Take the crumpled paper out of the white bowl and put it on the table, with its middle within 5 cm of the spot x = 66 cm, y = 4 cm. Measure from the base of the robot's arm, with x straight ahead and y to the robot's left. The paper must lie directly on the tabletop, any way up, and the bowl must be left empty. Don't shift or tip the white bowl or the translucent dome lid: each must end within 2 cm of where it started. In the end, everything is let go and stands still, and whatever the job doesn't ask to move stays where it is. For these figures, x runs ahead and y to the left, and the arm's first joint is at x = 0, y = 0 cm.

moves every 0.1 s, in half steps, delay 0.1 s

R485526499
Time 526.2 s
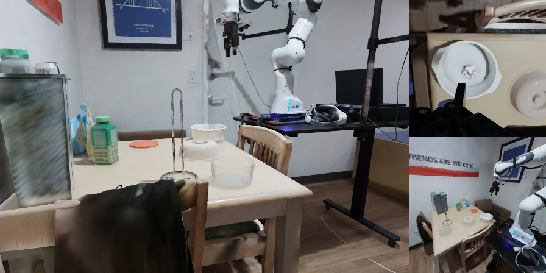C511 R535459606504600498529497404088e645376648

R468552499500496500500
R463556499
R456570501500494500500
R448576502501492502500
R442582504501492502500
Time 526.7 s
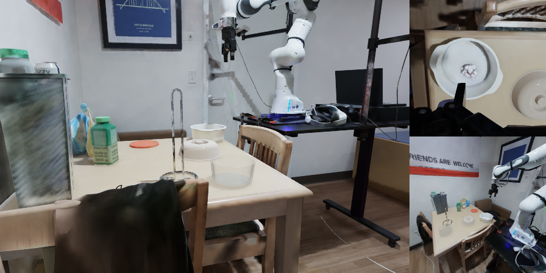C511 R531468605504600498530497405088e639374646

R453564505501494502500
R453566505503492501500
R449568506503492503500
R443578506501490504500
R453564506501492504500
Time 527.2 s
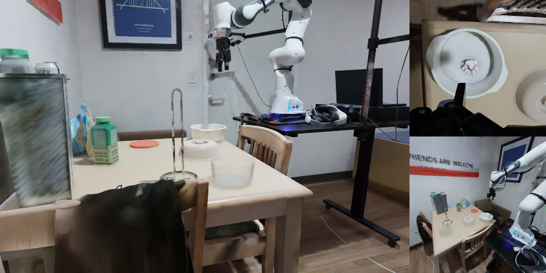C511 R523481605503600498533497406088e628372642

R451570507503490501500
R451572505503490503500
R444578505503490503500
R451562505503492503500
R451568505503490501500
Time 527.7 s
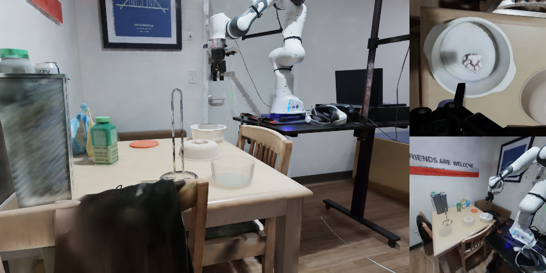C511 R517495605503600498536498407088e615371637

R446570505501490502500
R440578505501488504500
R448564504501492502500
R448568502501492502500
R446574498501492502500
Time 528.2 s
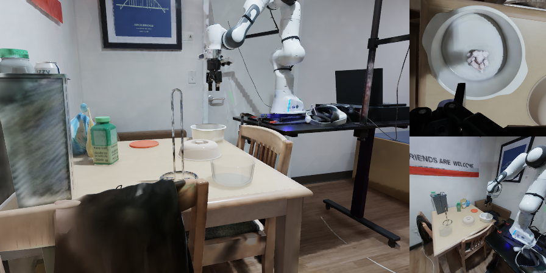C511 R511506606502600499540499408088e603373633

R444582499501490502500
R452568498501492502500
R453574500501494502500
R455574499499494503500
R455574499499494503500
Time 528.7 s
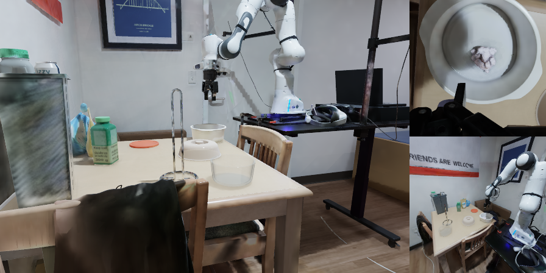C511 R505521605501600501544500410088e589377628

R460570500498494501500
R464562500
R468552499
R472542500497496503500
R476532498
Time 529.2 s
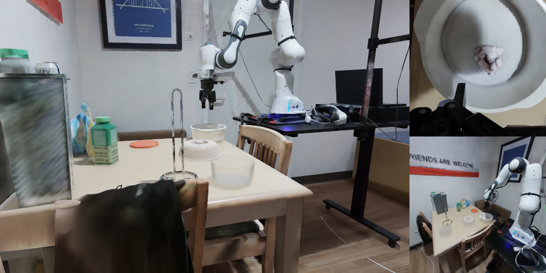C511 R502531606502600501546500411088e580382625

R478526498
R480520497
R480520497
R482520496
R482518496
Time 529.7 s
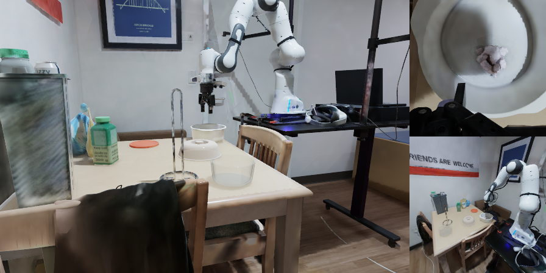C511 R501536606501600501547501412088e576385624

R482512496
R483506495
R483502495
R484500497
R487500499
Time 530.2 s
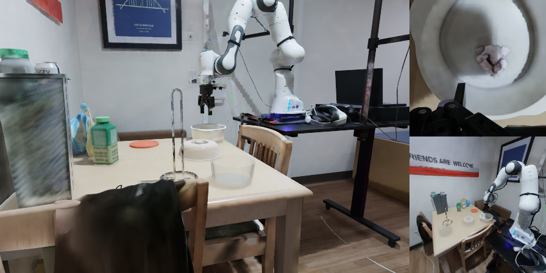C511 R501538605501600501547501412088e574386623

R491502499
R496502500
hold
hold
hold
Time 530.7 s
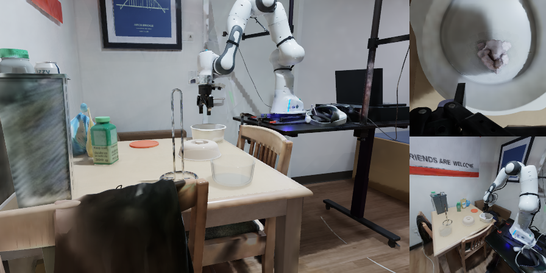C511 R499538605500600500547500412088e573387623

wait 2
R500528500
R500558500
R500586500
R500606500
R496602500
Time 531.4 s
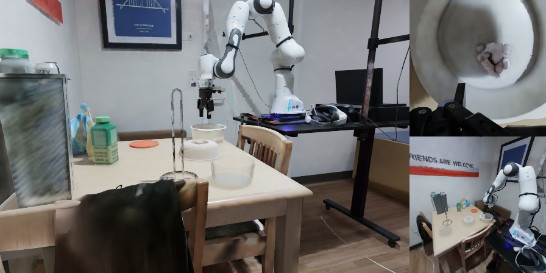C511 R500547605500600500547500412088e568391622

R493602498
R490600497
R490584497
R490580497
R490578497
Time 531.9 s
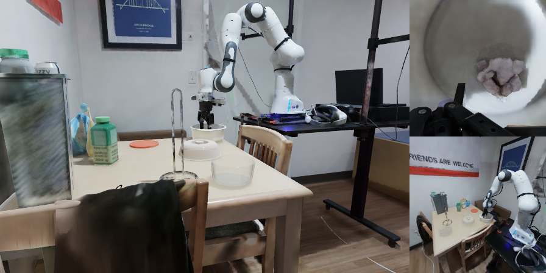C511 R500564605500600500547500412088e558402619

R491564499
R491554499
R493532498
R493516498
R495504498
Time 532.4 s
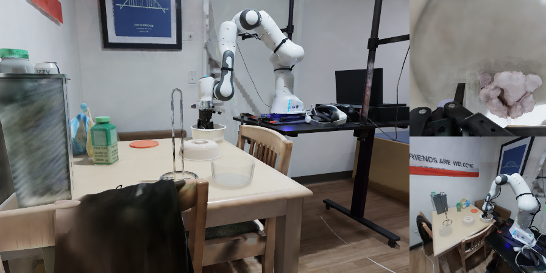C511 R500573605500600500547500412088e552410618

R496498500
hold
hold
R500498500500498500460
R502500499500498500460
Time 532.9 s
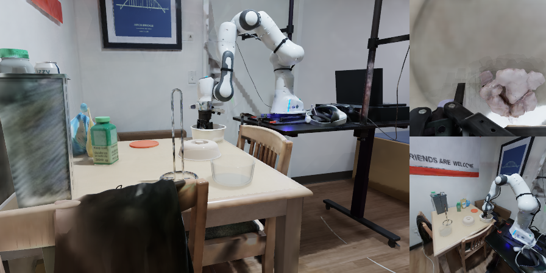C511 R499573605500600500547500412085e552410618

R502500499500498500460
R500500500500500500460
R501500502500500500460
R501500502500500500460
R501500502500500500460
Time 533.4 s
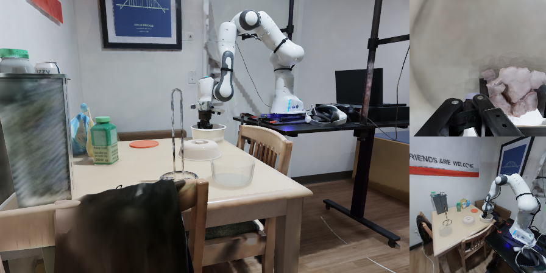C511 R499573605500600500548500412048e552410618

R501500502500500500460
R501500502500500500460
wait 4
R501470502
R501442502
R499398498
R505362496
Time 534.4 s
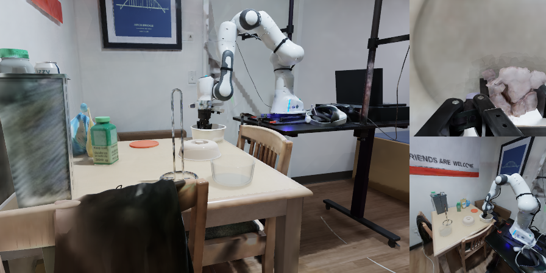C511 R497571605499600499548500412048e553408619

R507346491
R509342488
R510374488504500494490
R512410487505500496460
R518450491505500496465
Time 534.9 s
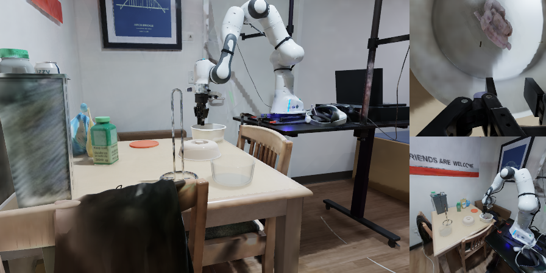C511 R493546602498600498548499412027e564394622

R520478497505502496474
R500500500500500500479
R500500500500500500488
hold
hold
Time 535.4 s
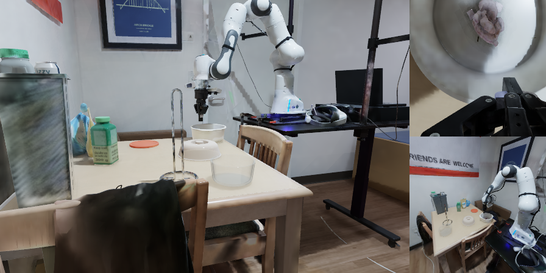C511 R493544602498600497549499413000e567392622

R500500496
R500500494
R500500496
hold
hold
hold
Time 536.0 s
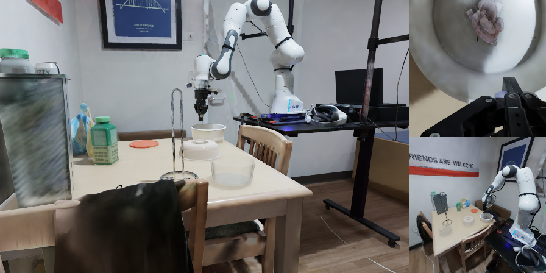C511 R493544601498600497549498413000e567392622

hold
R517502513502492499540
R530504525502484499540
R540504534504478499540
R537500531504482499540
R534496530504484499540
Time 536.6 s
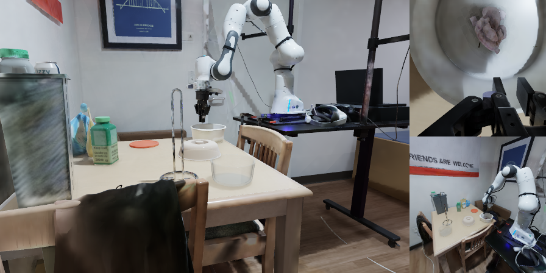C511 R496546604499600498555499417029e567392623

R533490526502486499540
R532488524502486499540
R532488524502486499540
R529488521503488501534
R528488519503488501525
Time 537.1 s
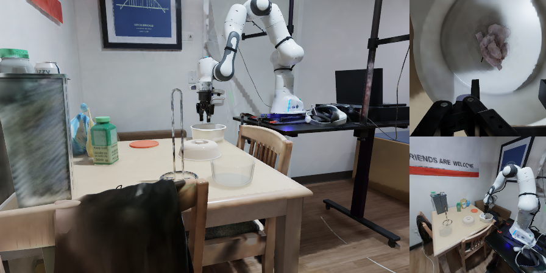C511 R500547607500600499560499420067e567391624

R528488519503490501516
R527488520502490499508
R521488518500492500500
R516488515
R512488510
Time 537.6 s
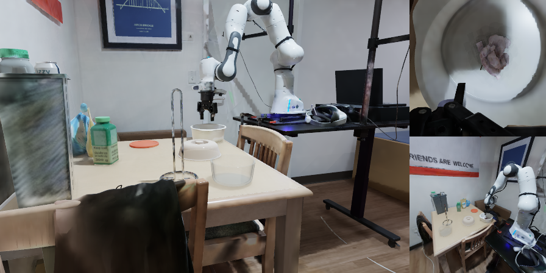C511 R502547609501600500564499424088e569390625

R512488509
R511488507
R508488505
R506492504
R503494503
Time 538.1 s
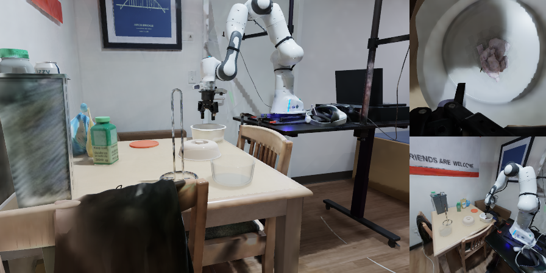C511 R504545610500600500565500424088e570389626

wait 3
R497504499
R497504499
R497504499
R498504501
R498504501
R498504501
R497504499
R497504499
R497504499
R497504499
hold
hold
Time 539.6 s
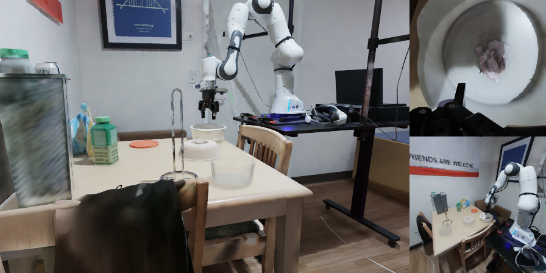C511 R504545610500600500565500424088e570388626

R496500500
R496500500
hold
hold
hold
hold
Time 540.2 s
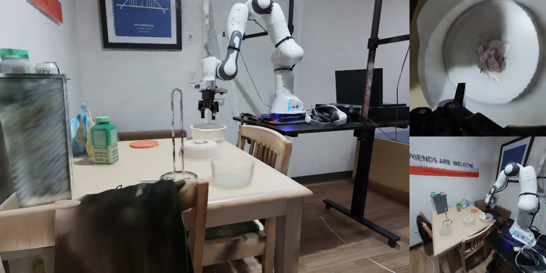C511 R504545610500600500565500424088e569389626

hold
R499530498
R497560499
R497564499
R497582497
R495584498
R492584496
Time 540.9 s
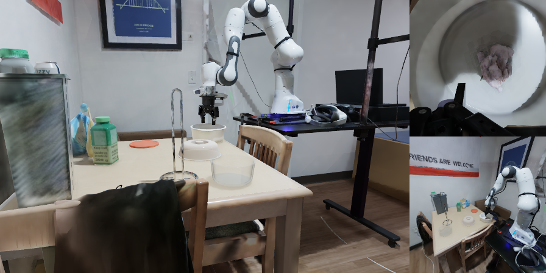C511 R504554610500600500565500424088e564394625

R492566496
R492556496
R492546496
R493540498
R495534498
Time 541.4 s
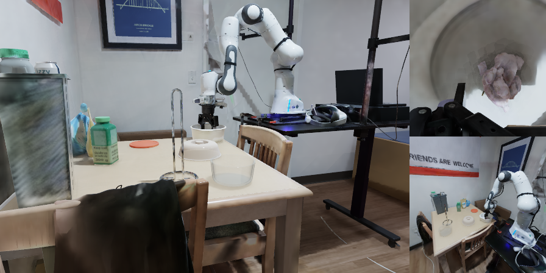C511 R504566610500600500565500424088e556403623

R496528500
R496522500
R496518500
R496518500
R497518499
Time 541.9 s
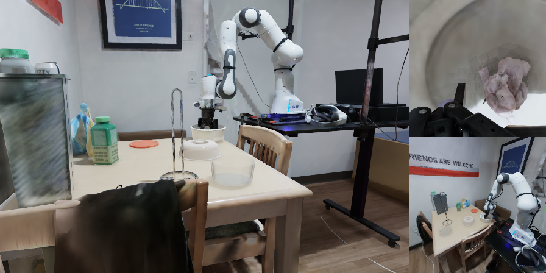C511 R503571610500600500565500424088e553407622

R497518499
R497512499
R497508499
hold
hold
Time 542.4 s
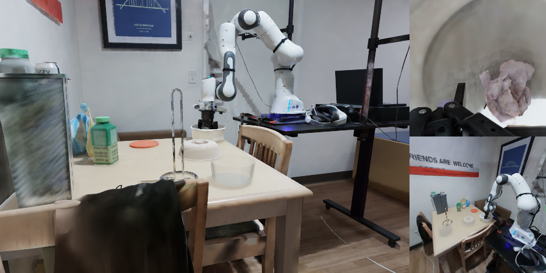C511 R503573610500600500565500424088e552409622

hold
hold
R500498500500500500460
R500498500500500500460
R500498500500500500460
R500498500500500500460
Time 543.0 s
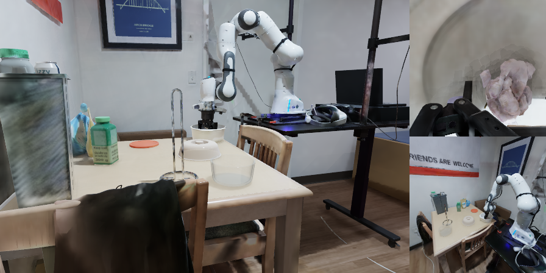C511 R503573610500600500566500424066e552409622

R500498500500500500460
R500498500500500500460
R500498500500500500460
R504500499500500500460
R504500499500500500460
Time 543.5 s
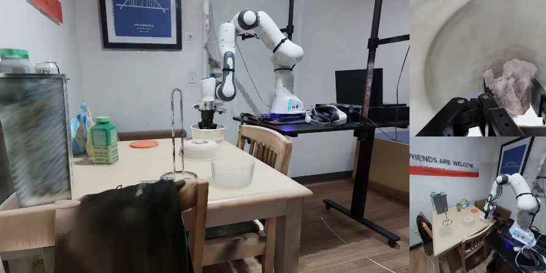C511 R503573610500600500566500424040e552409622

R504500499500500500460
R504500499500500500460
R504500499
R504500499
R504500499
R504500500
R505500502
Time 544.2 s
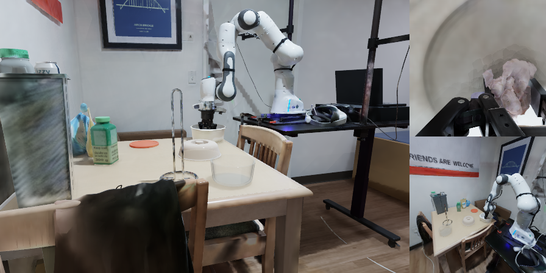C511 R503573610500600500566500425040e552409622

R505500502
R505500502
R503500503
R503500503
R503500503
R503500503
R503500503
R503500503
R503500503
R503500503
R503480501
R503458501
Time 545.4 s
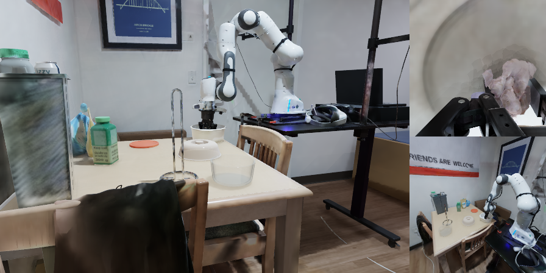C511 R503573610500600500566500425039e553408623

R501422502
R496388500
R490358495
R486340490
R471346468
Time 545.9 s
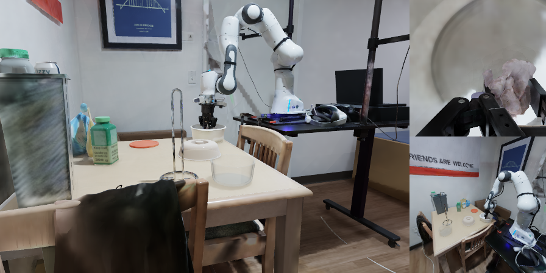C511 R502559610500600500566500425039e559399624

R457360447
R445398431
R434434420
R430464419
R422484420
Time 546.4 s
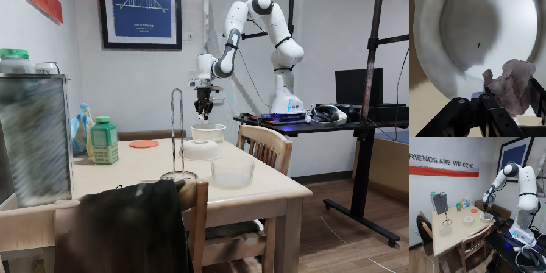C511 R496542602500600499566500425039e569390624

R417496418
R415502420
R411508415
R409510414
R410508416
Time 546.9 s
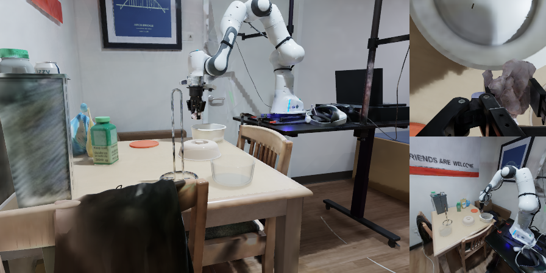C511 R485540588500600499566500425039e565395619

R411520415
R414532417
R420540421
R430562430
R437578440
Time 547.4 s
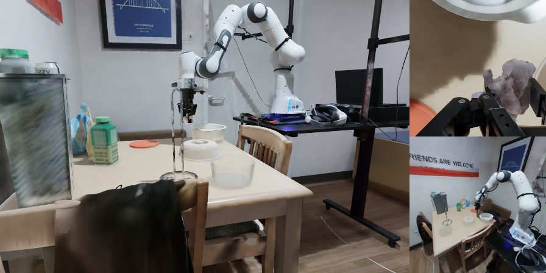C511 R475544578500600499566500425039e558404614

R445584448
R455592459
R464594466
R468586471
R471584474
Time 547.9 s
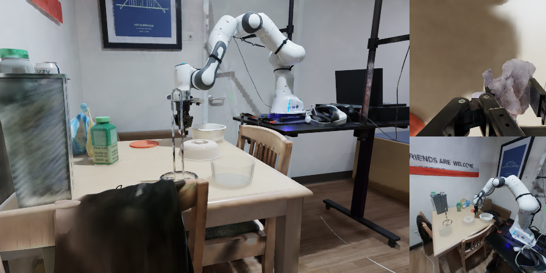C511 R471561574502600500566499425039e551418609

R471582474
R471568474
R471554474
R471532474
R472514476
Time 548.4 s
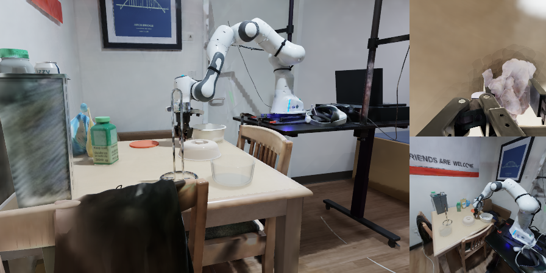C511 R471573574502600500566499425039e548427608

R472502476
R475500477
R477500477500500504536
R477500479500500504536
R482502481500500504536
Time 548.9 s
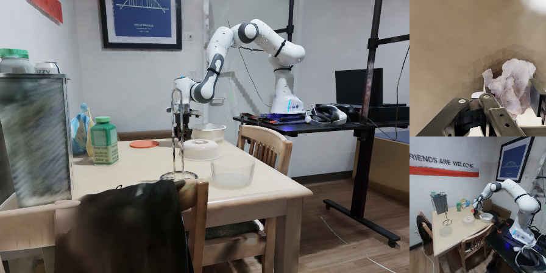C511 R469574572501600500566499425046e547429607

R487502488501500502528
R492502496501500502520
R496502501502500499511
R500500504
R502498506
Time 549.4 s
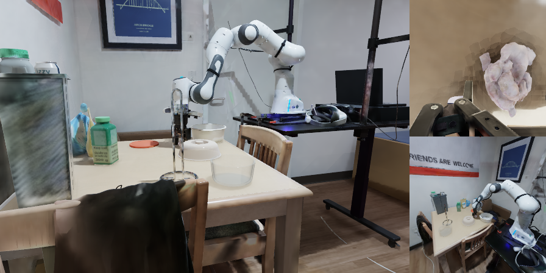C511 R467575570500600500566500425075e547431607

R504496505
R505496502
R505496502
R504496500
R503496501
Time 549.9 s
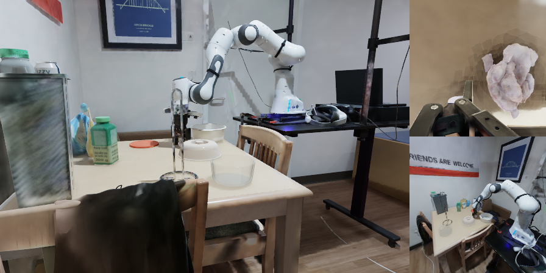C511 R468575570500600500566500425075e547431606

R503496501
R501468502
R501442502
R503398501
R507362502
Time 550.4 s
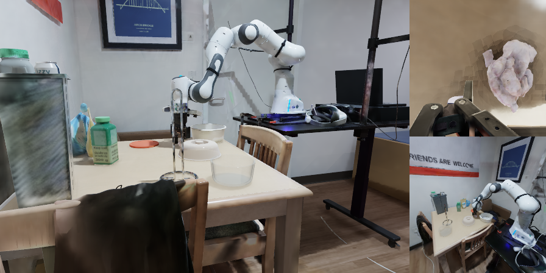C511 R466570570500600500566500425075e548427607

R515352505
R522356509
R529394511
R531430510
R529468511
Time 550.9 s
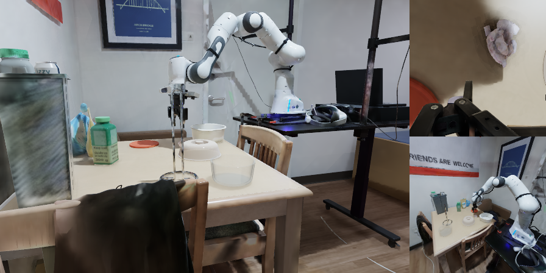C511 R464547570500600501565501424075e553415609

R526490507
R522500507
R518500504
R516498503
R511496502
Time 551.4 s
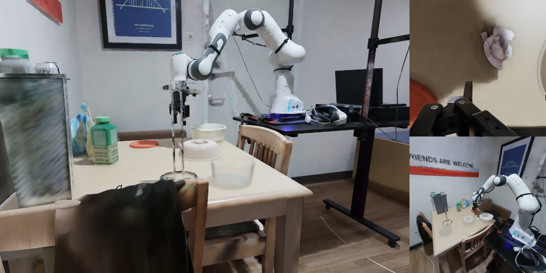C511 R467546570501600501565500424075e554412610

R508494499
R504496499
hold
hold
R497502497
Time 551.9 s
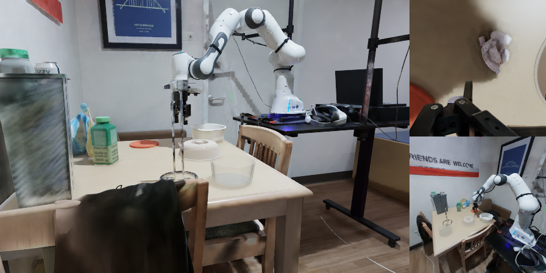C511 R468545571501600501566500424075e555410610

R497502499
R496502500
R496502500
R496502500
R496502500
R496502500
R496502500
R497502499
R497502499
R497502499
R497502499
R497502499
R497502499
R497502499
R497502499
R497502499
R497502499
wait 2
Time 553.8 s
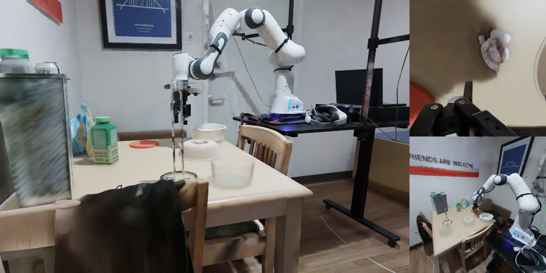C511 R468545571500600500565500424075e555410610

hold
hold
hold
hold
hold
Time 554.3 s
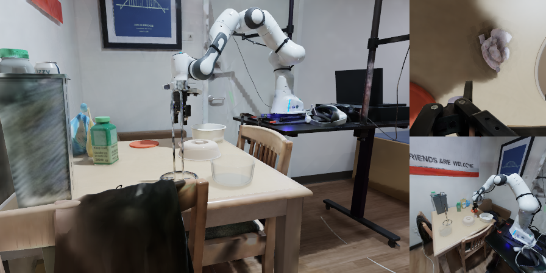C511 R468545570500600500565500424075e555410610

done
